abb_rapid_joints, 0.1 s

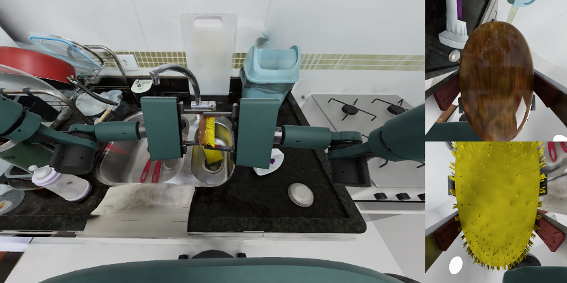R joints 57 110 90 117 118 88 -39, 447 2 257, 21 97 -11, -50 1 -86, 71. L joints -67 87 75 -132 -105 -69 -130, 475 10 241, 14 -99 -10, 49 -2 87, 71. Base. Head 0 52. Camera 212 -1 512, 62 -1 -78, -2 -100 0
T_ROB_R: MoveAbsJ [56.9,110.4,90.3,116.9,117.6,88.4,-39.2], vmax, fine, tool0;
T_ROB_R: g_MoveTo 71.0;
T_ROB_L: MoveAbsJ [-66.9,86.8,74.6,-131.5,-104.8,-69.0,-130.4], vmax, fine, tool0;
T_ROB_L: g_MoveTo 70.9;
Set_base [0.0,0.0,0.0];
Set_head [0.0,51.6];

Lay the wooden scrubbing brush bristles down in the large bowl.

T_ROB_R: g_MoveTo 36.2;
T_ROB_L: g_MoveTo 29.5;
